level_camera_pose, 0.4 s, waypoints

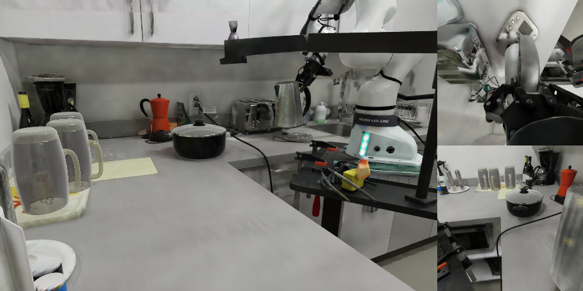R 420 108 1530, -47 87 -16, 35 2 -94, 42. Camera 373, 0 26 97, 100 0 0
R605527632453587484535502406042

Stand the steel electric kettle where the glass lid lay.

R578510601456587477546499411004
